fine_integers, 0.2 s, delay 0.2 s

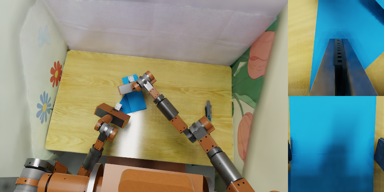R 514 131 37, 34 14 -93, 39 -92 0, 83. L 378 181 18, 49 -17 -86, -35 -94 0, 0. Camera 72 36 1247, 31 2 -95, 11 -99 2
51361,13146,3674,-29560,-6016,-5655,8313,37760,18129,1779,28969,-5198,8075,0

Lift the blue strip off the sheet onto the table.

51385,13152,4154,-29557,-5889,-5758,7761,37669,18219,1580,29067,-5252,7888,0
